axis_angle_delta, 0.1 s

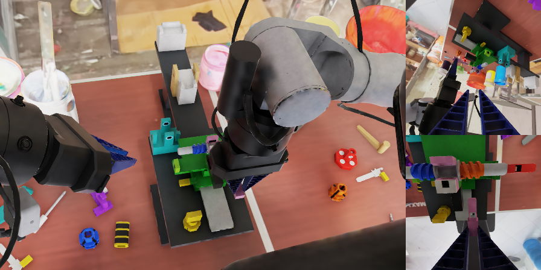R 282 -25 239, 0 0 -100, -5 -100 0, 15. L 310 161 361, 11 -67 -74, 86 43 -26, 18. Camera 38 198 856, 49 -26 -83, -28 -95 14

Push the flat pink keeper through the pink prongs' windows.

right position: 0.3 2.2 1.5; rotation: 0.12 0.68 -0.73 0.3; gripper: 0.0
left position: 0.0 0.0 0.0; gripper: 1.8
